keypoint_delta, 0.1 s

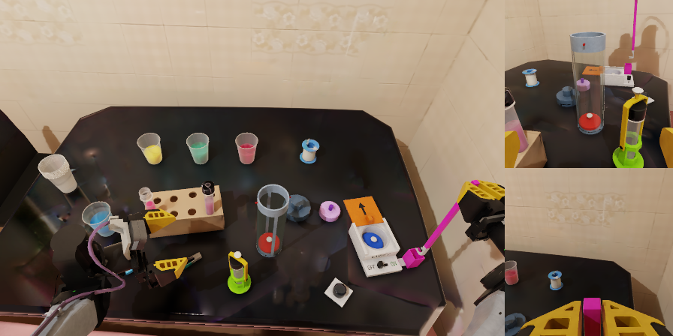R 391 457 337, -17 4 98, 98 -2 17, 10. L -157 597 307, 93 2 37, 37 1 -93, 93. Camera 788, 0 77 64, 100 0 0

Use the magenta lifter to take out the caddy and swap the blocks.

R510517500511494502491495498
